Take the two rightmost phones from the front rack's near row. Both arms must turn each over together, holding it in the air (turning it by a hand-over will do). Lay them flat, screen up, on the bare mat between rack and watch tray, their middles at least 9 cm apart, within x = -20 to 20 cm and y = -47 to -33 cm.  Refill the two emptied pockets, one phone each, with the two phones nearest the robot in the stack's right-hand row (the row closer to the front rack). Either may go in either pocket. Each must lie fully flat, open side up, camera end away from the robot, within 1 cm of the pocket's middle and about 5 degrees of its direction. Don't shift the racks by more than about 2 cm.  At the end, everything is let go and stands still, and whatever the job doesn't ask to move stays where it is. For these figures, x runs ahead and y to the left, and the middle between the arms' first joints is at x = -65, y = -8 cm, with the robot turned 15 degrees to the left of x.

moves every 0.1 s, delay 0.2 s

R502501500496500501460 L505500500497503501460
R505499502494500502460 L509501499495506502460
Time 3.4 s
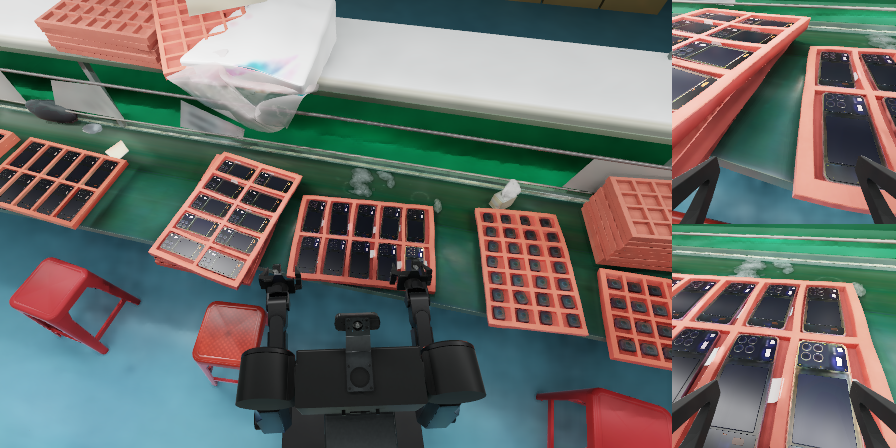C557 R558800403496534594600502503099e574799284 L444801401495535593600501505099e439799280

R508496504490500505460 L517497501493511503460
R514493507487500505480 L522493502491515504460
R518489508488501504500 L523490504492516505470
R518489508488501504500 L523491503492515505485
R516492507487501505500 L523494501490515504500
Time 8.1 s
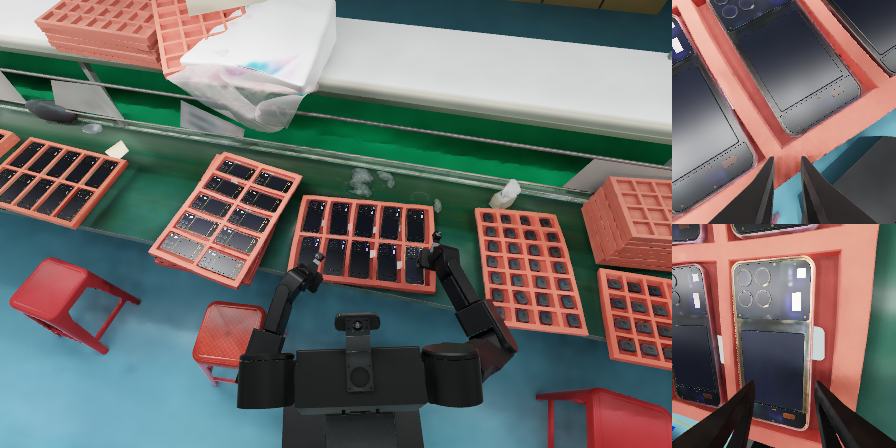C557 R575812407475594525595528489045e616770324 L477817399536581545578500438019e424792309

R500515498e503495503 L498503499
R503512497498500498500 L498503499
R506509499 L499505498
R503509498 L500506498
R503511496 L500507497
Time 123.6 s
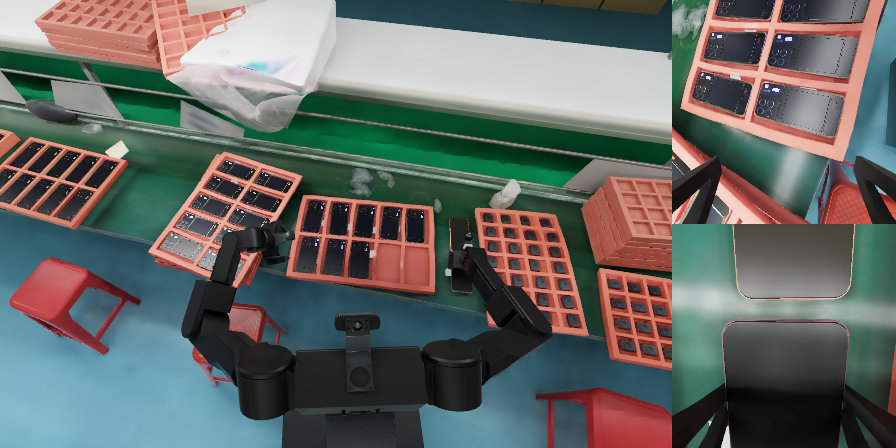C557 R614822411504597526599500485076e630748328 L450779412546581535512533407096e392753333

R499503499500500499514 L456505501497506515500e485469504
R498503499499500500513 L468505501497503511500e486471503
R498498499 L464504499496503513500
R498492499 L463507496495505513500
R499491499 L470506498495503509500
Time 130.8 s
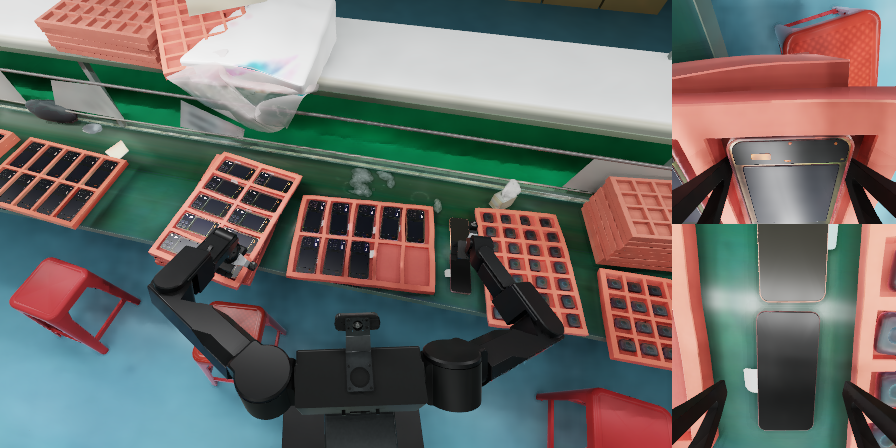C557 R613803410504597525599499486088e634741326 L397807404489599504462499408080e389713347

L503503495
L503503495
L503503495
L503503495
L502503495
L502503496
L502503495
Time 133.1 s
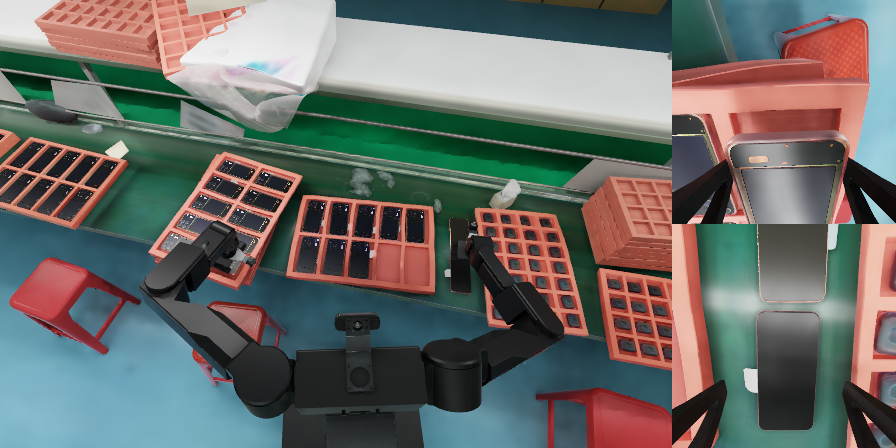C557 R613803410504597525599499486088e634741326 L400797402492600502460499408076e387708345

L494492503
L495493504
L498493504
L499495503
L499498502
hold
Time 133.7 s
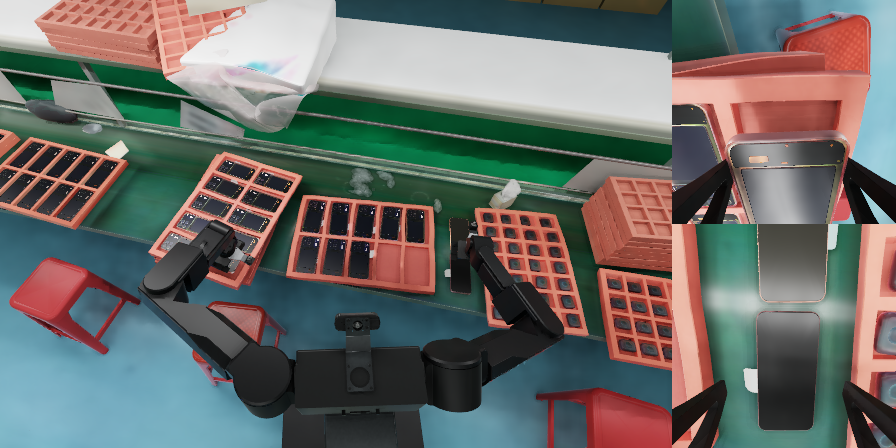C557 R613803410504597525599499486088e634741326 L398795403491600504461500408076e386707344

hold
R499492501500501500510 L503492500500502501490
R497483501500501500510 L507484501500505502490
R484476505501501502506 L520487503500512503490
R473473509503502504500 L527496502500517506490
R473479510503500504500 L525504498499513505490
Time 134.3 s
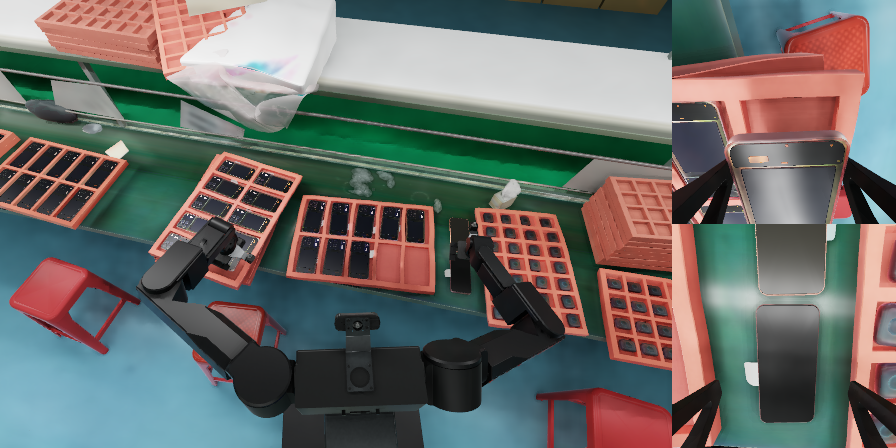C557 R613802409504597522599499483097e634741326 L400791404490599504458500409076e387705345

R466487509502500505500 L533503501499515504490
R459492509501502506500 L534501503499517505490e519489519
R460493510502500506500e490502517 L529500503500515505490e519488518
R460492511503500506500e490501518 L532500502499515505490
R462493508501501504500 L531501501499516505490
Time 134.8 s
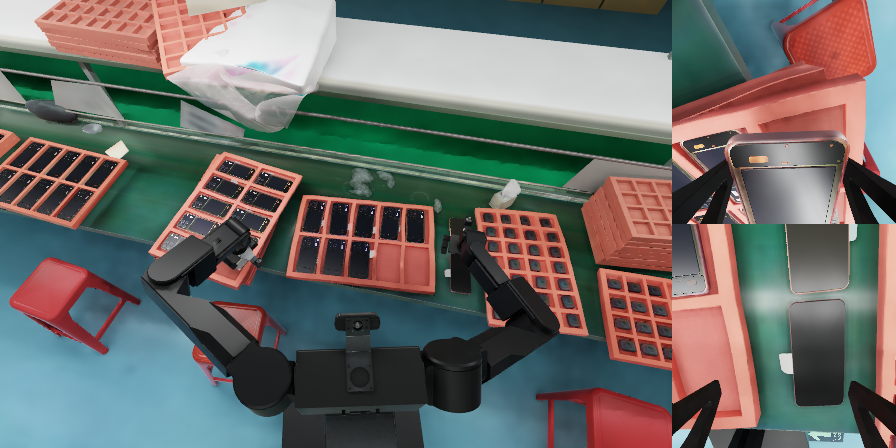C557 R599794411497597525597509477097e632742331 L410790404482598507438494422076e391701349

R464496507501500504500 L528502501499515505490
R457496507501499505500 L531501502500515504490
R459494506500502505500 L530500503500517506490
R464494507501500504500e488500519 L529501502499515505490
R460494508501499505500e486499520 L532501502500516504490
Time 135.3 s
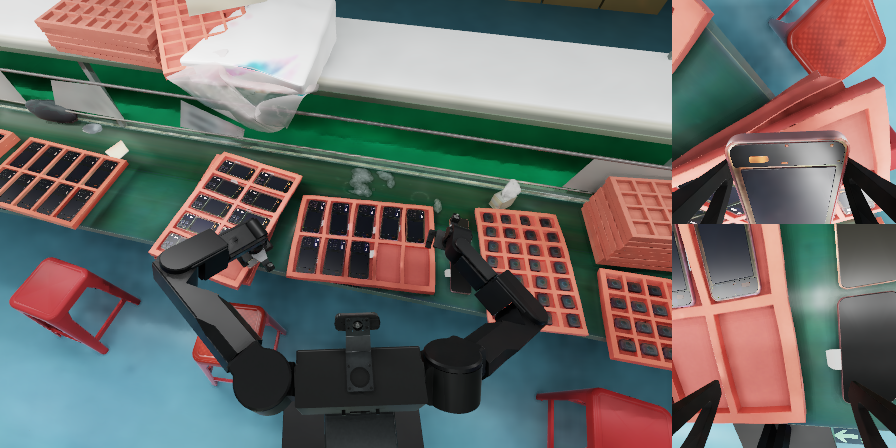C557 R586792413492596525594515469097e627744337 L421790405477597511423489437076e398698356

R462494506500501505500 L530501503500517506490
R463494507501500505500 L526502500499514505490
R458494506501500505500 L531502502500515505490
R460493507501502505500 L530502502500517506490
R463492507502500505500 L527502501500515505490
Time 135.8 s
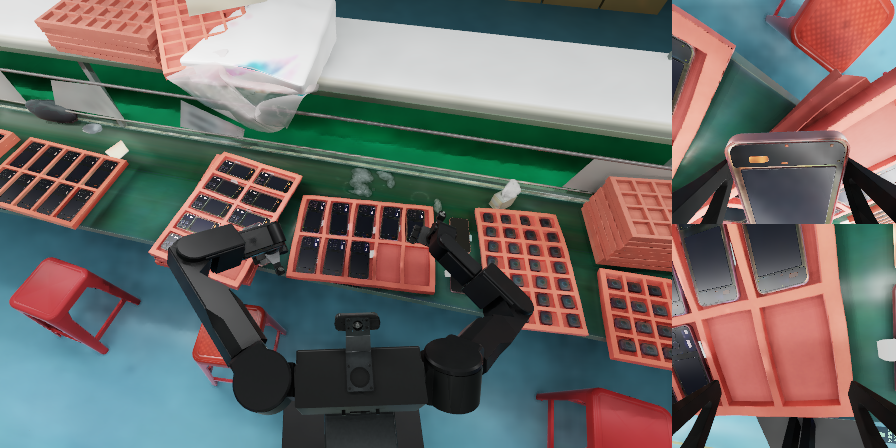C557 R571790415486596526591523465097e620746344 L433790407473595516412483455076e408696362

R461492507502500505500 L530502501500515505490e522502512
R462492507501502505500e480502519 L529502502500516506490e523504512
R464491508502501505500e481501518 L529507497499513504490
R463490508502501505500 L532509496499515504490
R462494505500502505500 L530510497498517506490
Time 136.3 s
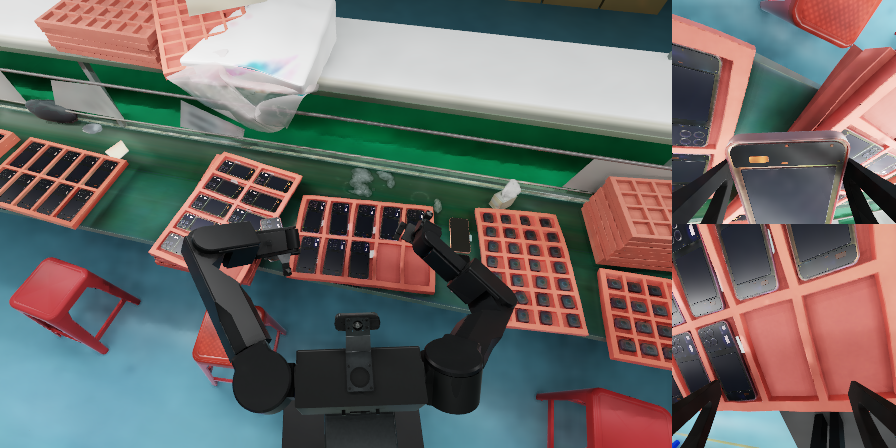C557 R557788417480594527587530461097e612749350 L443789409470592523407476473076e416695367

R462495505500500505500 L526510497498514506490
R462491508501501505500 L529505499500515505490e524505509
R465490510501504506500 L529503503501517505490e523505508
R467491509502503505500 L527508496498513504490
R465492508501502505500 L531509495498515505490
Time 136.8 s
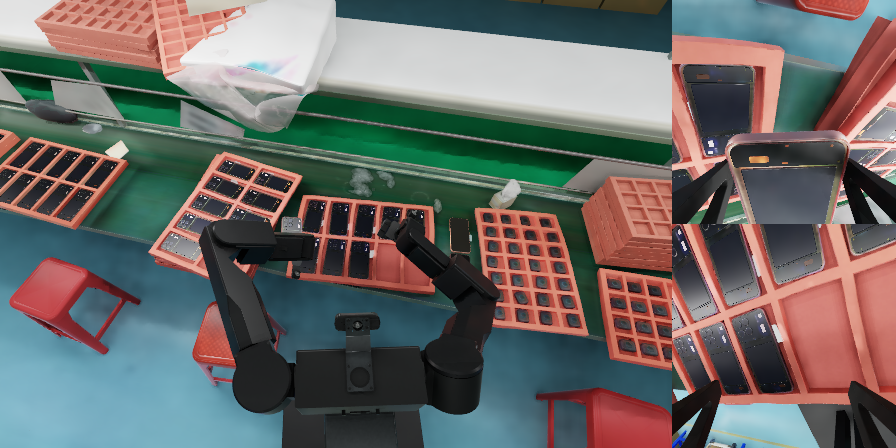C557 R542786418474592528583536457097e602752356 L454791411468590530405468495076e427695372

R465492508501504506500 L531509497499517506490
R468493508501503505500 L526506499500514506490e522509506
R464494506500502505500 L528503501500514506490e521509505
R466496508500504505500 L532509497499515503490
R468496508500503505500e467512506 L527514494498514504490
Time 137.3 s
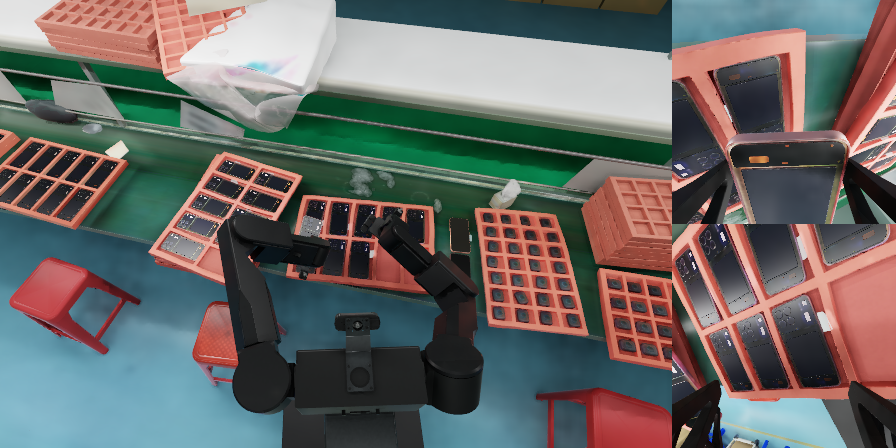C557 R525783420468589531577544453097e588757361 L467790413469587538410460517076e439695375

R467502508500501504500 L527512495499513505490
R470512508499502504500 L524509499500513506490e522511504
R471516506497502503500 L526509499499513506490e519513503
R481509503498501502500 L517510497498507502490
R488507506 L515510498500506502490
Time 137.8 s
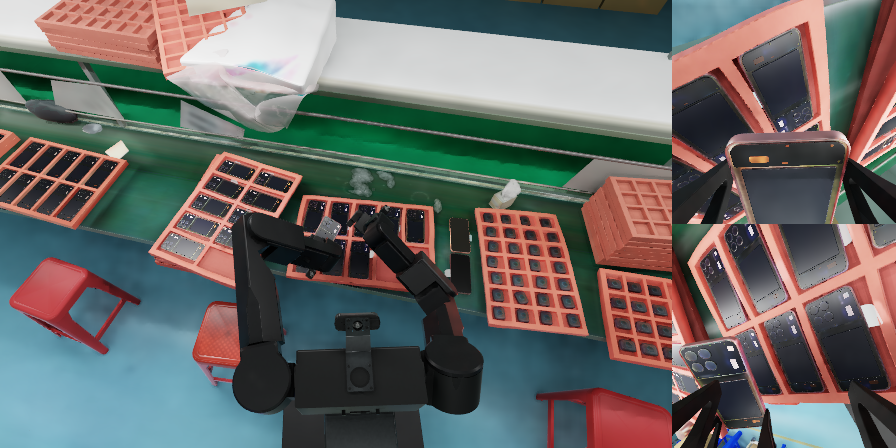C557 R513783424464587534572549451097e577761362 L477793412470585543419454536076e447696377

R491509507 L514508500500506502490
R488513504 L516508500500508503490e507514502
R487512502 L513506501501506503490e502516502
R489508503e483507498 L510511496499502500490
R491507503e484507497 L508510497499503501490
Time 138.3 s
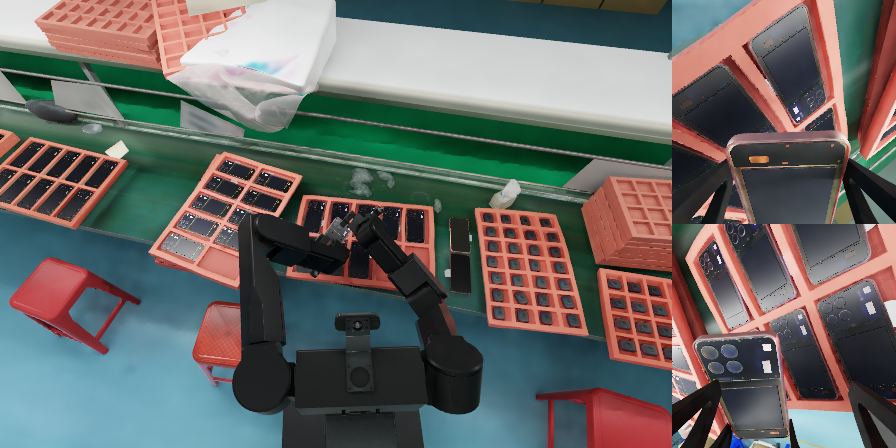C557 R508786427463586534571550450097e570764362 L483793413472584547426451546076e450698377

R487508501498500502500 L509506501500504501490
R489508501 L509506502500504502490e499514501
R491507502 L510506501500504502490e498517501
R493505501 L507510496
R494504499 L502509496
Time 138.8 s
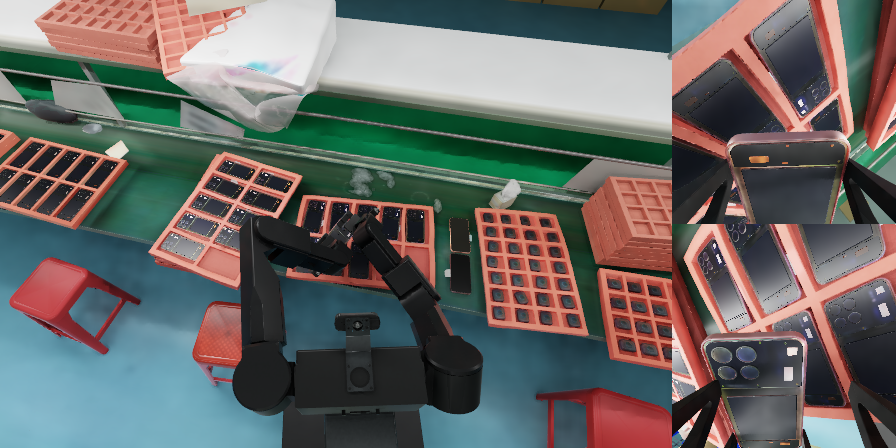C557 R505789428463586534571550450097e566766361 L486794413473583548430449550076e450701378

R495502499 L501505500
R495502499 L501505500
R495502499 L501505500
R495502499 L502505500
R496501499 L501505500
L502503500
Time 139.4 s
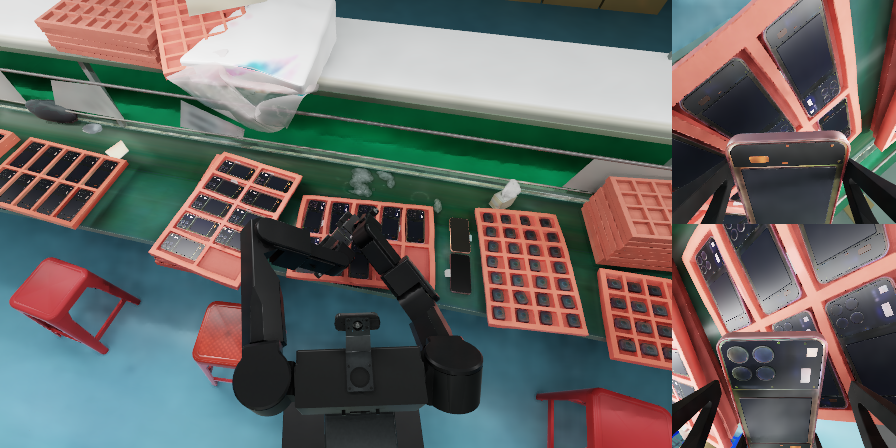C557 R504790428463587534571550450097e565766361 L488796412474584547430450551076e450703378

hold
hold
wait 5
R498503503500499499500
R497505505
R497506505499499499500
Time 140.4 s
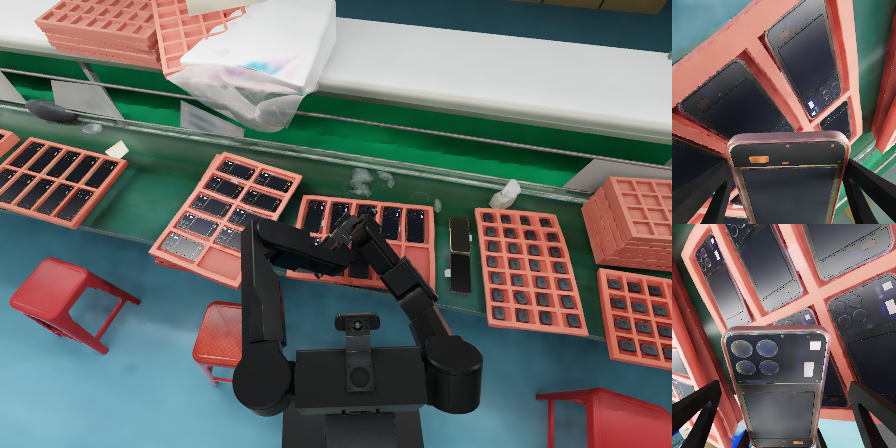C557 R504790428463587534571550450097e564766361 L487796412474584547430450550076e450704378

R497504505
R498504505500499499500
R497502506
R497501506
R498498504
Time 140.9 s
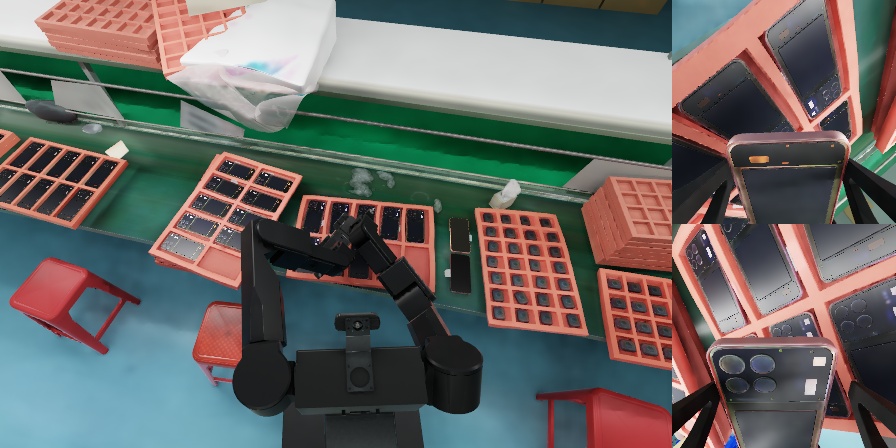C557 R502794430464588532573548451097e562766361 L487796412474584547430450550076e450704378

R499496503
R500494503
R500495503
R500495503
R500495503
R500496502500499500460
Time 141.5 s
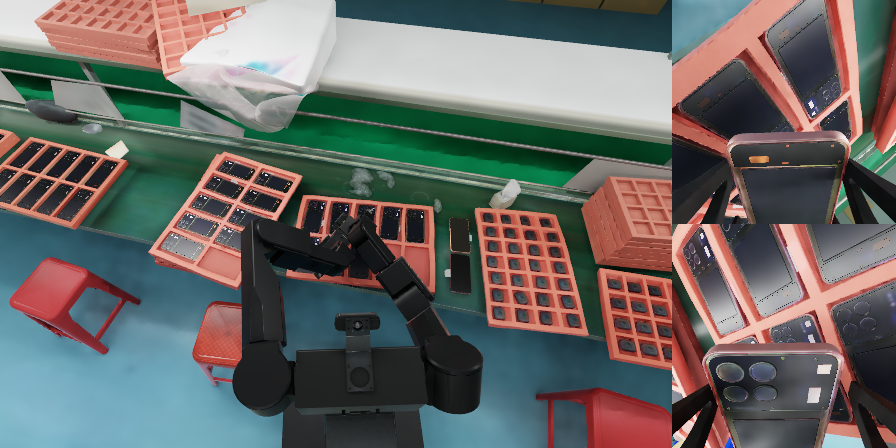C557 R502795430464588532573548451097e561766361 L487796412474584547430450550076e450704378

R500498501500499500460
R501500500500500499460
R501501499500500499460
R501501499500500500460
R501501500500500500460
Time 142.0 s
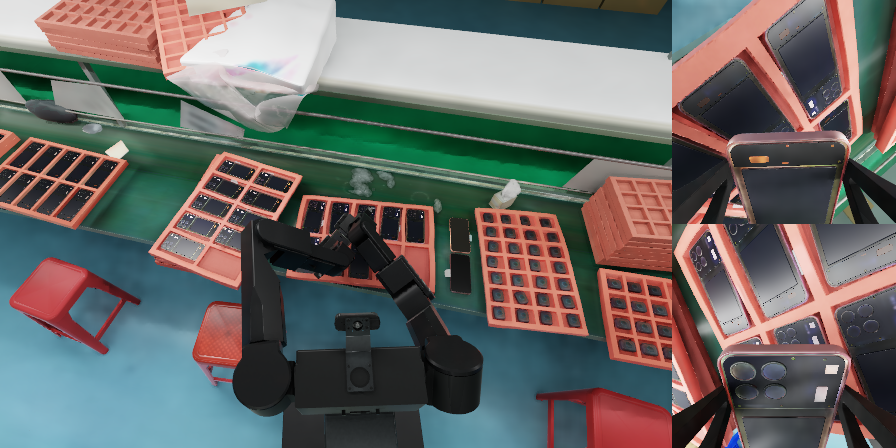C557 R502794431464587533573548451076e561765361 L488796412474584547430450550076e450704378

hold
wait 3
L500500499500500500522
L500500500500500500522
L500500499500500500520
hold
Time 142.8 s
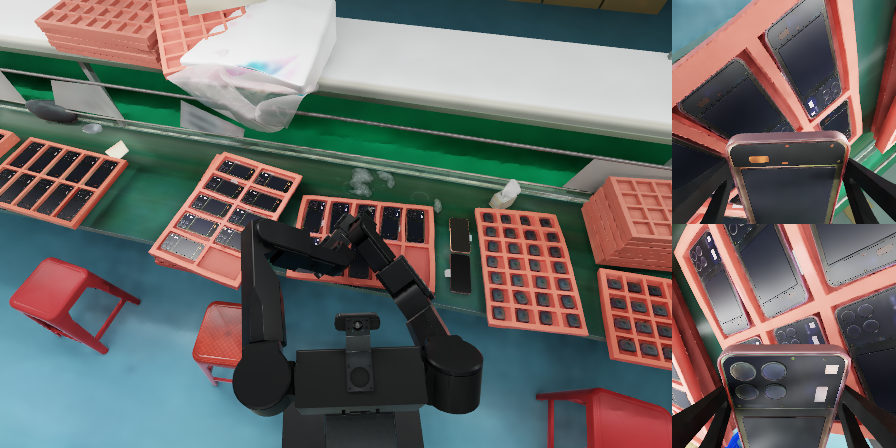C557 R501794431464587532573548451076e561765361 L487796412474584547429450550085e450704378

hold
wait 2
R504499504 L493500490
R507498509 L487500481
R515498514499500499490 L476501477499496498500
R523494520 L465501482499489496500e459512495
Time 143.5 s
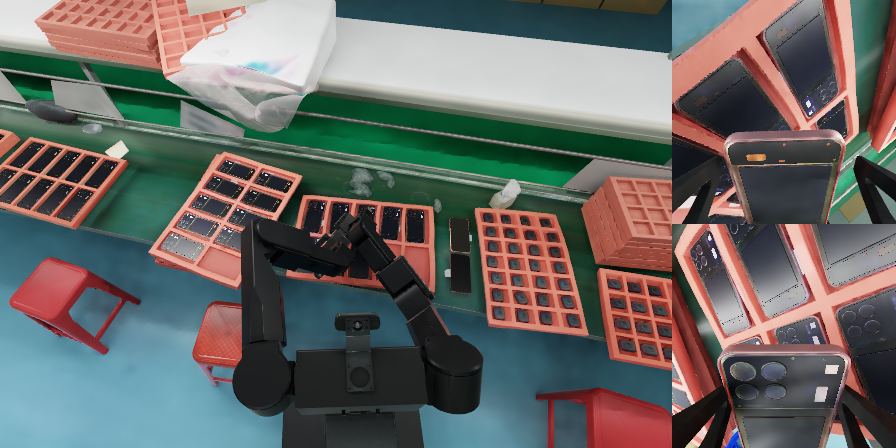C557 R501794432463587532573548452076e562765362 L487796411474584548429449549096e448705378

R532495517499499497490 L463501492498484495500e455516493
R535499508496497496490 L469503498496482493500
R535503500496496495490 L474499505498482493500
R532504496496495494490 L472497509500481493500
R530503493496494494490 L467499510500480493500
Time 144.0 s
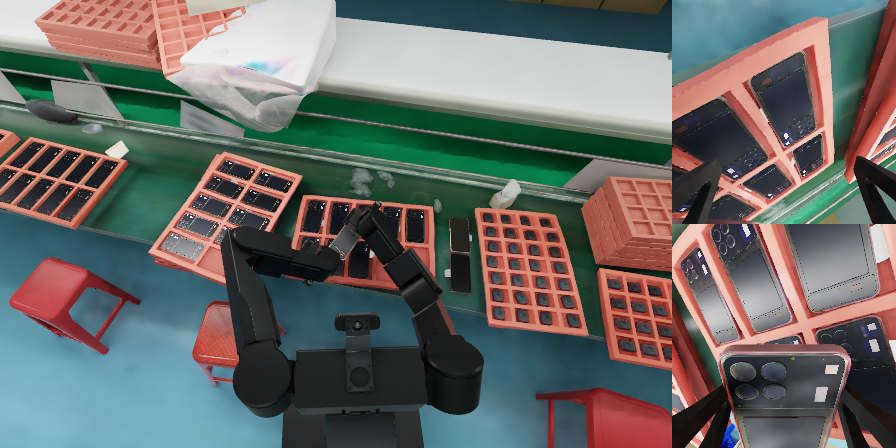C557 R513795436465590525577543453076e569760365 L473794408471586541415457531096e432710375

R529501494496494495490 L466501509499479493500
R529498495497494495490 L467499510499479494500
R528498494497494495490 L469499510499480494500
R528499494497493495490 L468499510499480494500
R528499494497493495490e526479502 L466500509499479494500
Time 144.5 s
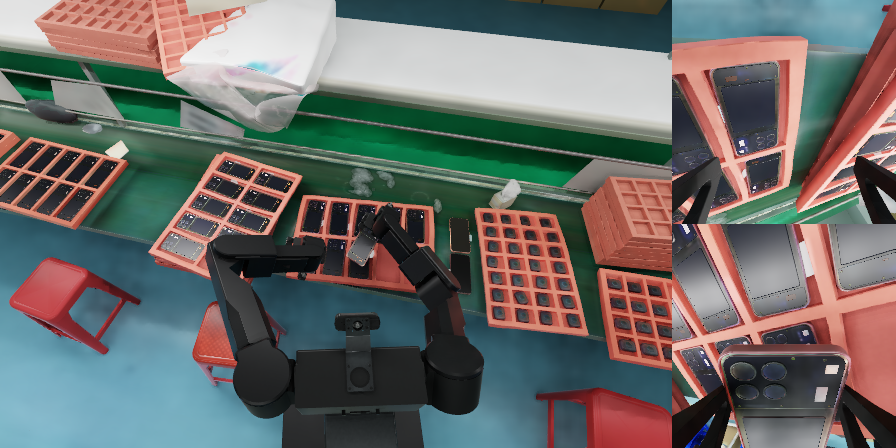C557 R526798432470594513584533457076e580756365 L461793412470589533406466505096e421713371

R529500493496494495490e526477502 L466499510499479494500
R533498495498494493490 L468499510499479493500
R531499494497494494490 L467499510499479493500
R527502491496493495490 L466500509499479493500
R527501492496494495490e519477501 L465499508499479494500
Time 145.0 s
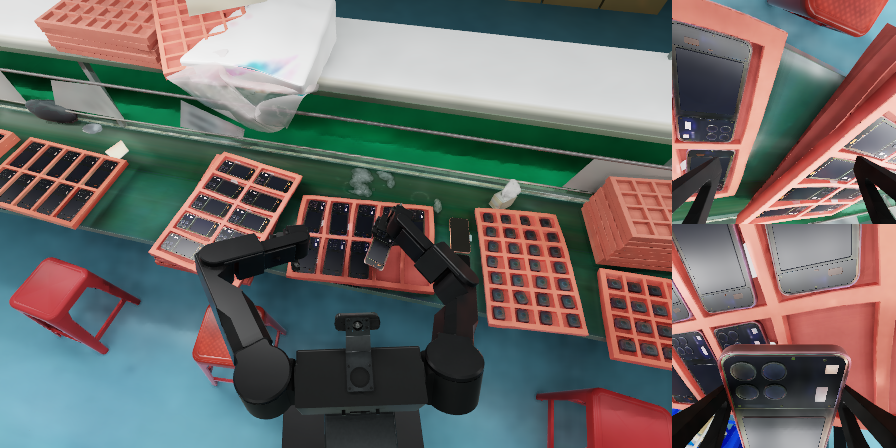C557 R539800427476597502590523464076e590748365 L448791416471593523406477474096e413716366

R529500493496495495490e519473502 L466499508499479494500
R535498496498494492490 L467499509499479493500
R532500494496494494490 L467500509499479493500
R530504491495494495490 L465500508499479494500
R531504492496495494490e513479500 L466500507499479494500
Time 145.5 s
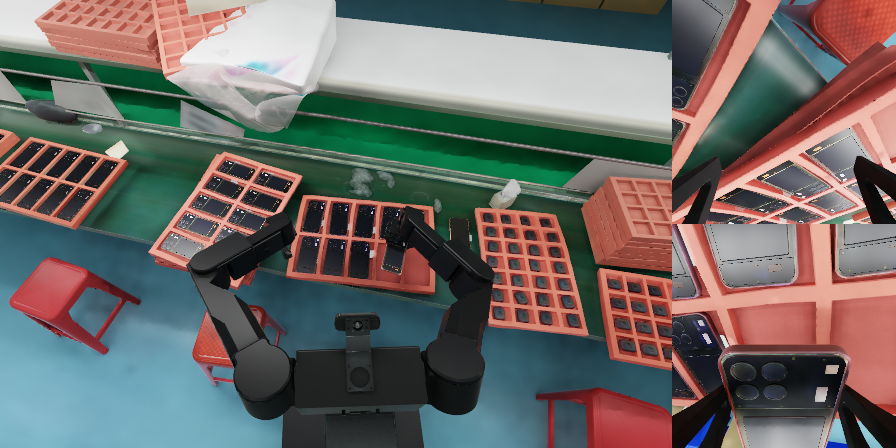C557 R552802423484598492595514473076e598740365 L435789421476596515417488445096e407719363

R534503493496496494490e513475501 L466499507499479493500
R538500495496495492490 L466500507499479493500e495497497
R533506495496496494490 L465500507499479493500e496496498
R528512494496496495490 L462494511500479495500
R522515495497498496490e501491502 L466501512501480495479
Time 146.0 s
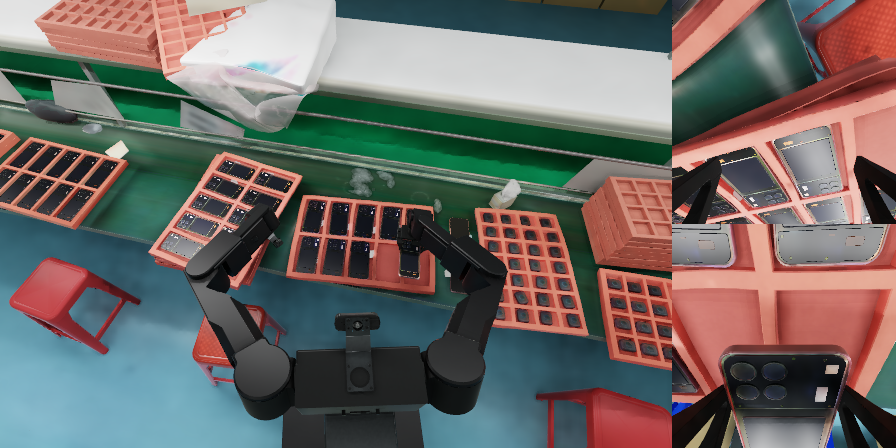C557 R565805418493598481599504485076e603733364 L421790424486599506440496420096e404720360

R516515497498500497490e499491504 L473510510500483495479
R515508500499500496490 L483515505499488495488
R509503504 L496521500498494497500
R505503503 L504520499499498498500
R503504502e496491505 L506517499
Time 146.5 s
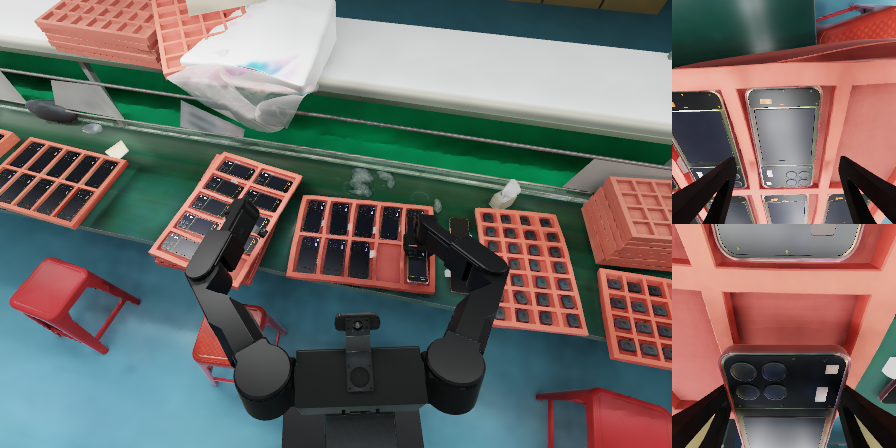C557 R571811416497597477599500488076e604732365 L407791428489599505460500408074e404722360

R503505500e495490506 L505514499
R507501502500499497490 L504512499
R504499504 L505511499
R502500503 L505512499
R500501502 L505512499
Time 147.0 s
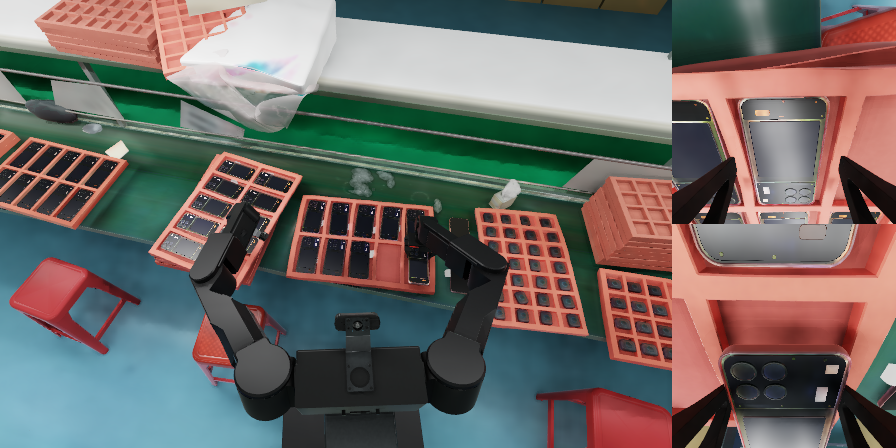C557 R572814416497597477599500487076e603730366 L407797428490599505461501408074e405725360

R500502502e495493505 L505510499e506500504
R499502501e495493505 L505507499e505499504
R501498503
R500496505 L500499502
R500497504 L502499502
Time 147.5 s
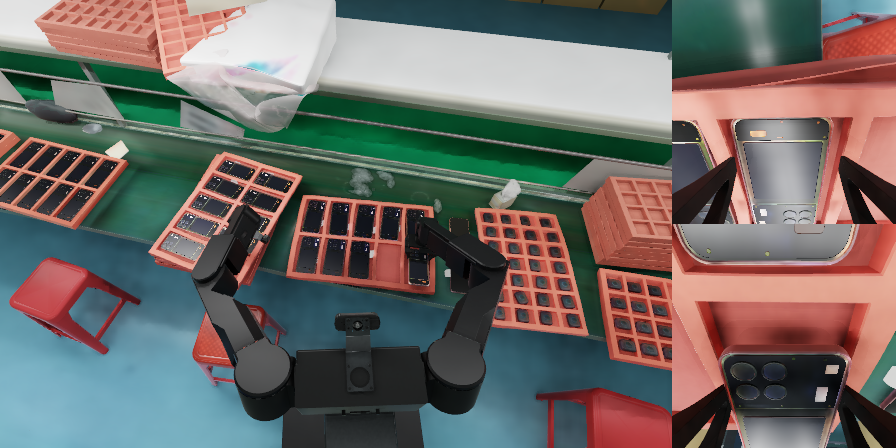C557 R572815415496597477599500487076e602729366 L408801427492600504461500408074e406727361

R500498504 L501499502
R499498504 L502499502
R499499502 L501498502
L501498502
L500497502
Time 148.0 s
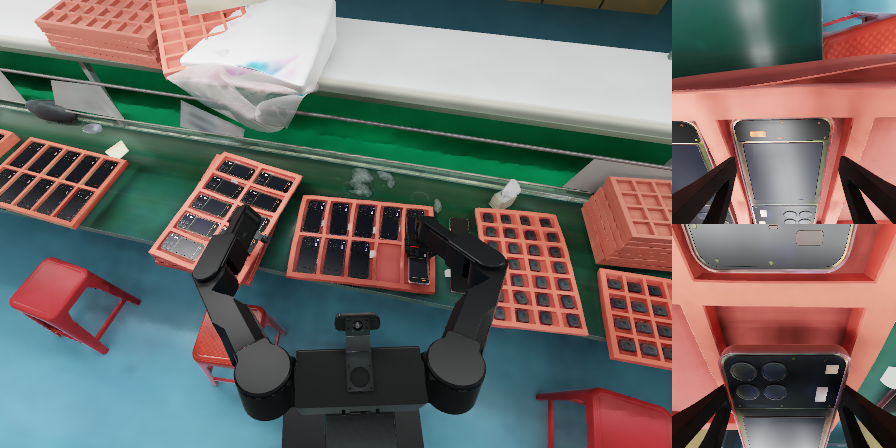C557 R572814416497597477599500487076e601728367 L408802427491600503461500408074e407727361

L500497502
L500498501
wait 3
R500503501
R500505503
R500508502
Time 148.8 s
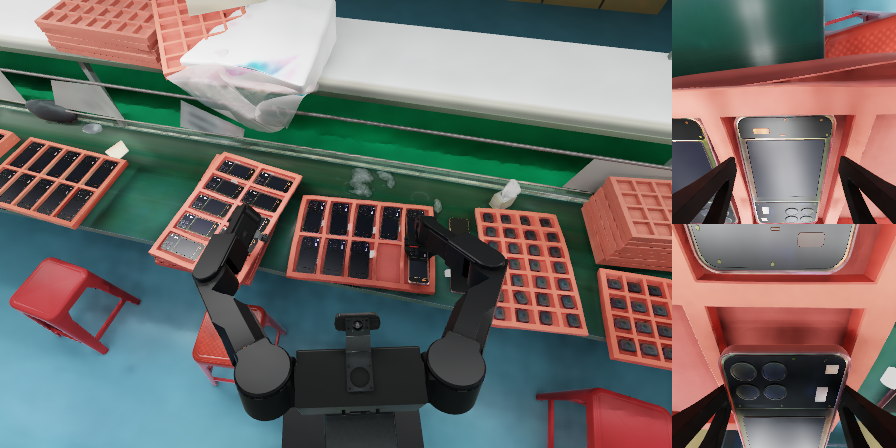C557 R572814417497597478599500487076e601728367 L408801428491600504461500408074e407726361

R500511499
R501512497
R501511497e492501504
R500510498e491499505
R501506500
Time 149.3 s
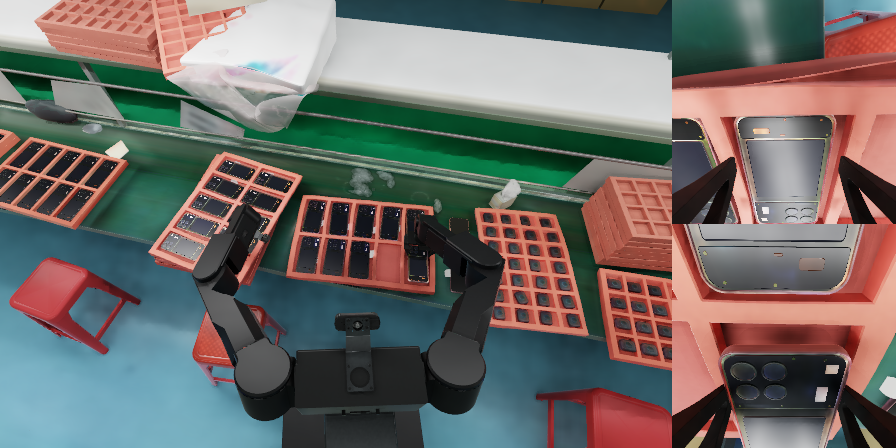C557 R572816419497598479599500487076e599729368 L408801428491600504461500408074e407726361

R501499507
R501499507
R501500505
R500500504
R500501504
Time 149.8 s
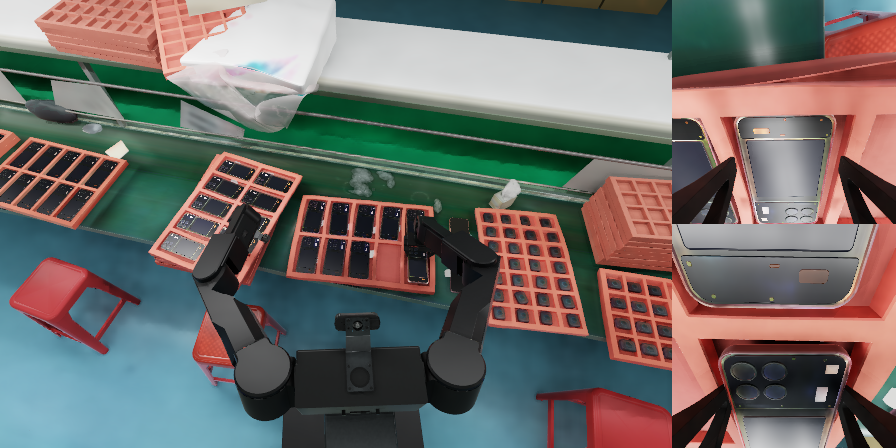C557 R573819420498598478599500488076e596729369 L408801428491600504461500408074e407726361

R500501505501500500490
R501502504503500499490
R500503502504500499490
R500505500505500499490
R500506499507500500490e508498496
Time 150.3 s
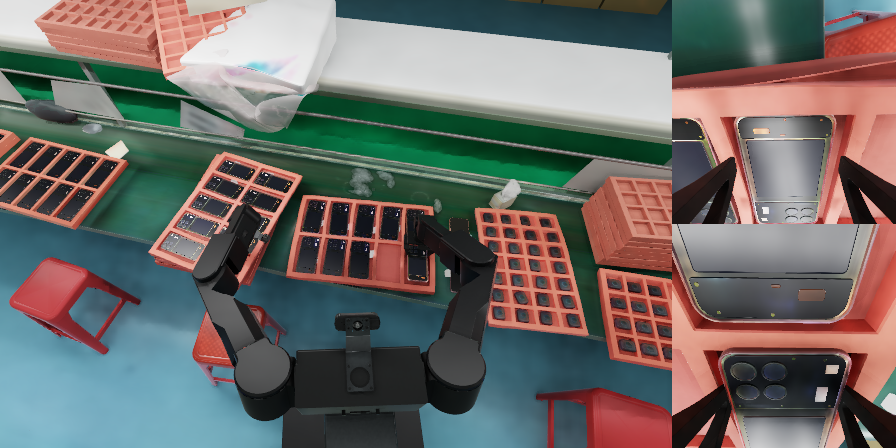C557 R573819421499598480599499487076e596729370 L408801428491600504461500408074e407726361

R499506497506499500490e509499496
R500502496504499499490
R500500496
R501501495
R502501497
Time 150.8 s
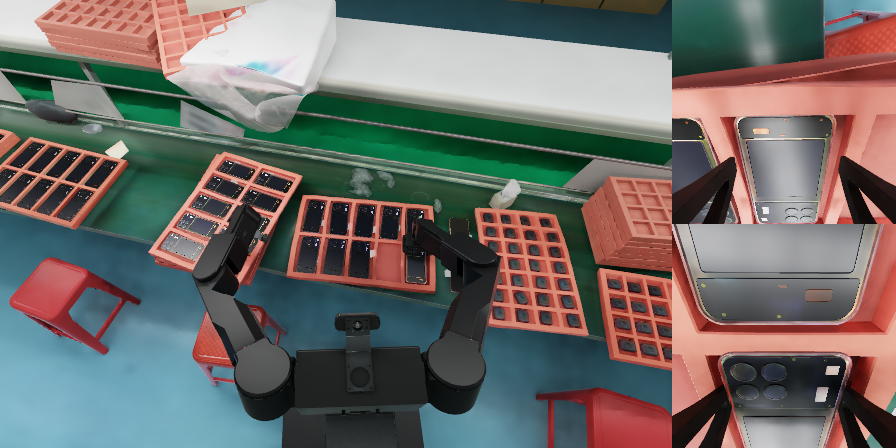C557 R572821422501599490599498488076e597729369 L408801428491600504461500408074e407726361

R502501497
R503501497500501501514
R502501497500500501505
R501501498
hold
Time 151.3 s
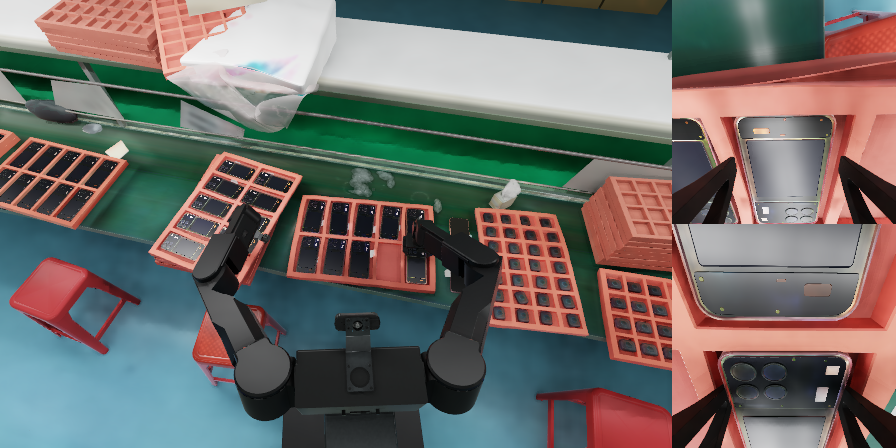C557 R573821422500600490599498488079e598729369 L408801428491600504461500408074e407726361

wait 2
R499498500
R499496499
R500489500
R501483499
R501469503
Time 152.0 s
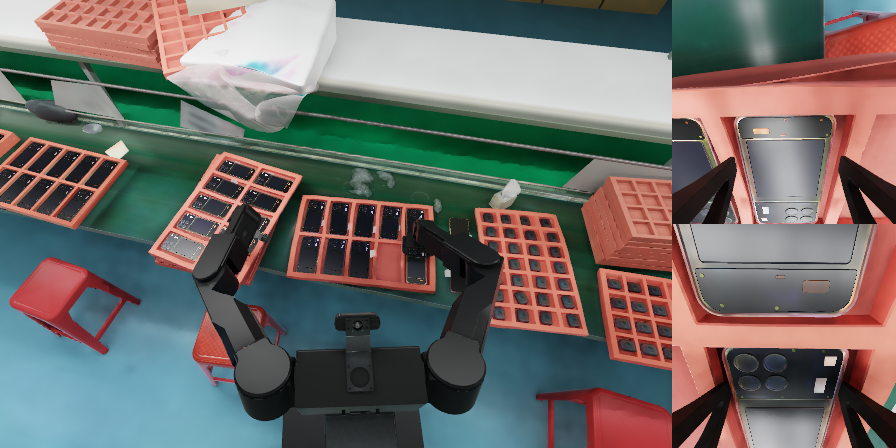C557 R572820421500599490599499488081e599728368 L408801428491600504461500408074e407726361

R501461504
R500461503
R500465501
R500481499
R500493500
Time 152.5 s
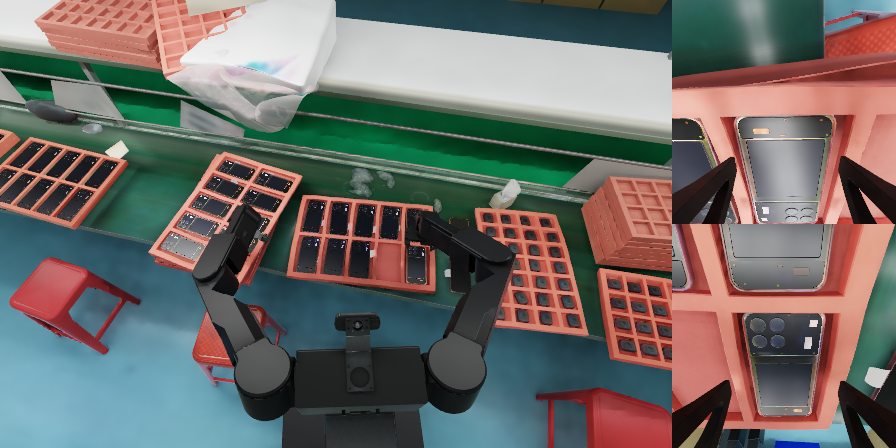C557 R573806421499600490599499487081e603720367 L408801428491600504461500408074e407726361

R502501499
R502501499
R502501499
R502501499
R502502499
R502502499
R502501499
hold
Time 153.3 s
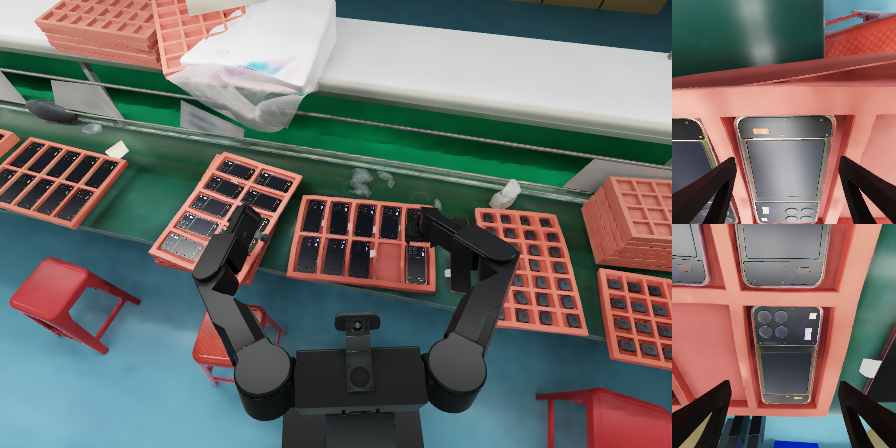C557 R572801422499600491599500488081e604717367 L408801428491600504461500408074e407726361

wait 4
L501504499
L500508499
L501509498
L501512496
L501514496
L501511497
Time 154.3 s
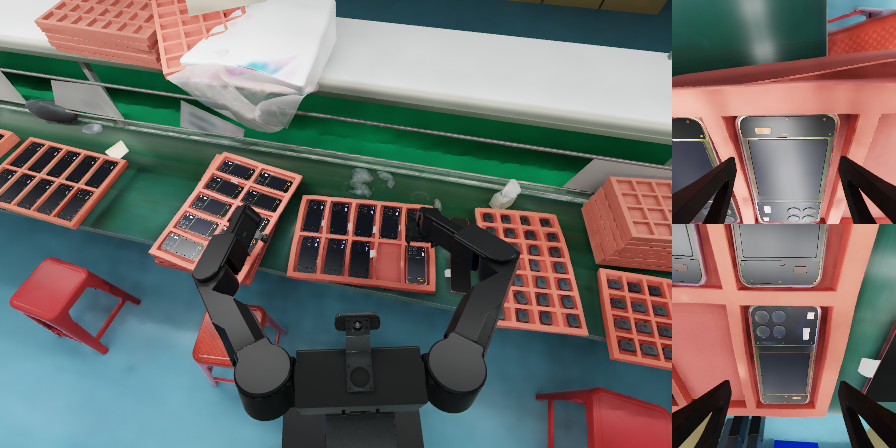C557 R573802422500600491599499488081e605717367 L408802428491599505461501408074e407727361

L503510497
L505509497
L505508497
L505507497
L505505498
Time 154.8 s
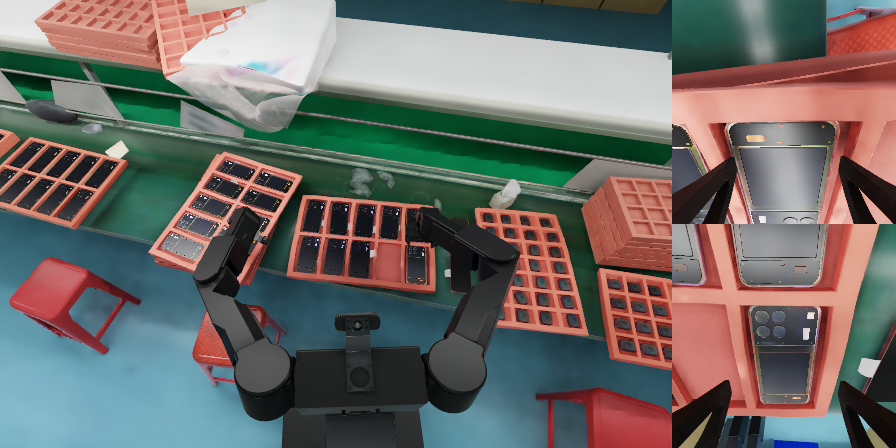C557 R573802422500600491599499488081e605717367 L407804428490599505461501408074e407728361

L505505498
L505506498500500499507
L505506498500500498507
L504506497499501499508
L503504498499501499505
L502505498
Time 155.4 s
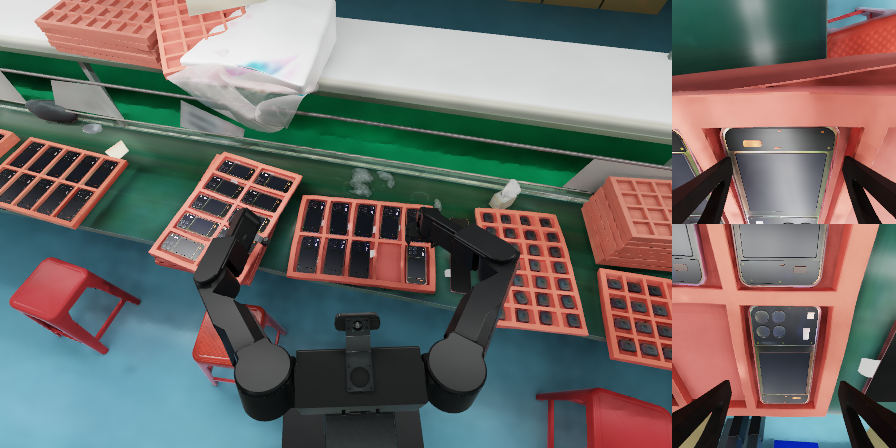C557 R573802422500600491599499488081e605717367 L408805427491599505461502408082e407729360

L501505498
L501507498
L501508498499500501500
L499507498498499501495e505498504
L498505498498499501495e504496503
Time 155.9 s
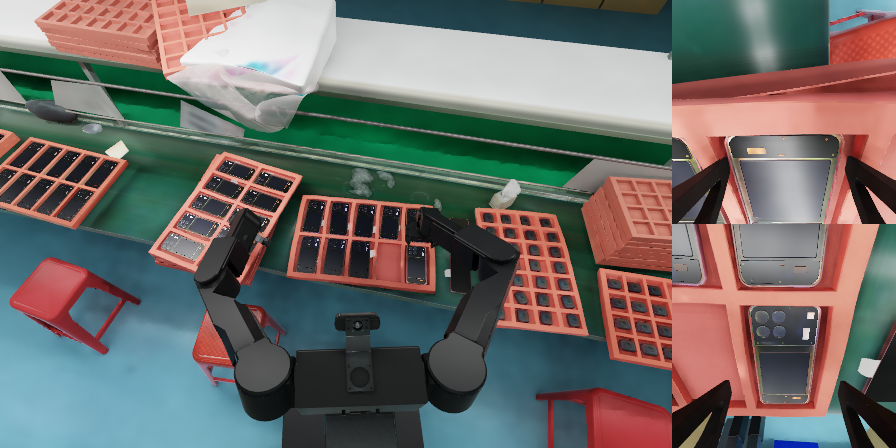C557 R573802422500600491599499488081e605717367 L409806428492600505460502408084e407730360

L496502498
L497502499
L498502499
L498502499
L498502499
L498502499
L497502499
L497502499
L498502499500499501460
L498502499500499501460
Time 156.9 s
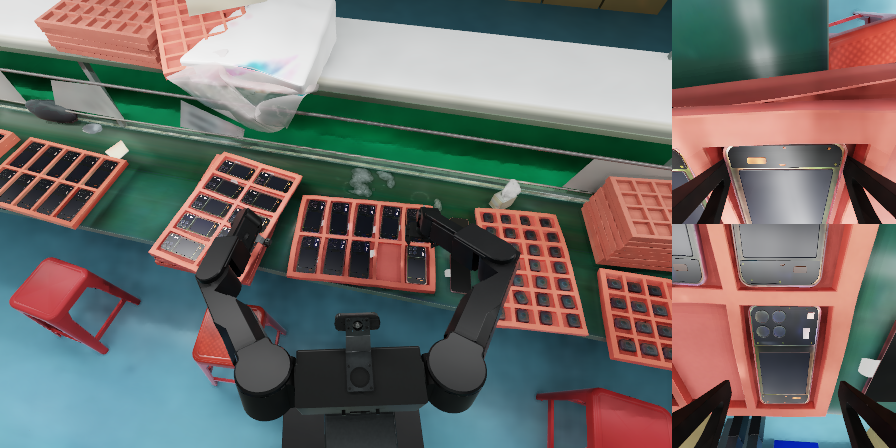C557 R573802422500600491599499488081e605717367 L409807427492600504461500408080e408729361

L499502499500500500460
L499502499500500500460
L499502499500500500460
L500498500
L501494500
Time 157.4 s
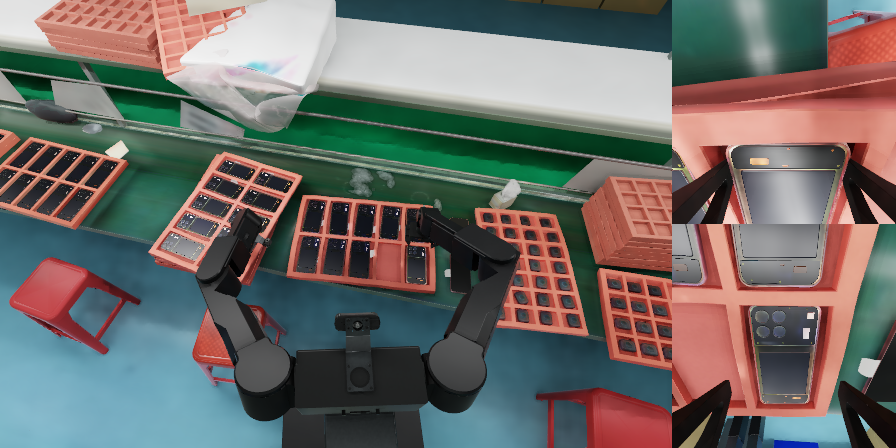C557 R573802422500600491599499488081e605717367 L409807427491600504461500408076e408729361

L501486500
L500478501
L502466503
L503455505
L501464509504502499490
L496479507504501500490
L494491502
